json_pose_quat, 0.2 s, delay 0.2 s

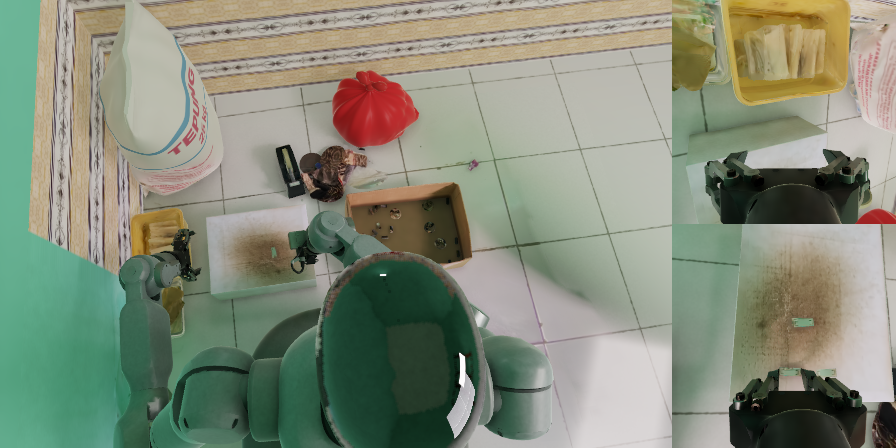R 369 139 131, 7 29 -95, 98 17 12, 28. L 373 418 169, 43 -16 -89, 90 11 42, 97. Camera 12 58 1509, 31 -2 -95, -2 -100 2
{"right": {"position": [0.369, 0.139, 0.131], "rotation": [0.068, -0.629, -0.763, -0.136], "gripper": 0.028}, "left": {"position": [0.373, 0.418, 0.169], "rotation": [0.217, 0.660, 0.713, 0.092], "gripper": 0.097}}

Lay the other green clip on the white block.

{"right": {"position": [0.370, 0.139, 0.140], "gripper": 0.045}, "left": {"position": [0.373, 0.417, 0.133]}}
